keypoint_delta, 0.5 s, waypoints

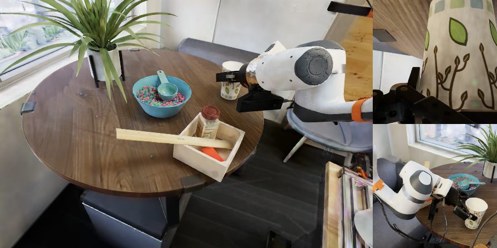R 189 330 629, -19 55 82, -97 0 -23, 88. Camera 399, 7 66 75, 99 -10 0

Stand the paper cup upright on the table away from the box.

R519463435498512491507512494
